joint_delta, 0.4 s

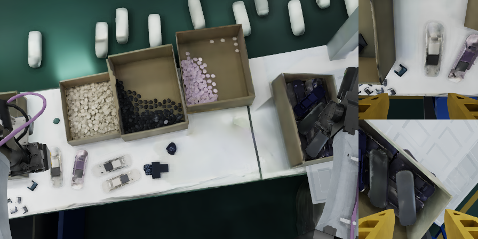R joints -28 97 87 -67 14 19, 295 -433 168, 7 -32 -95, -75 -64 16, 43. L joints 8 105 87 -72 0 7, 335 277 118, 0 0 -100, 2 -100 0, 50. Camera 149 -44 1107, 23 -4 -97, -15 -99 0

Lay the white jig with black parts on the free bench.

R500500500500500500501 L500490500484499508500
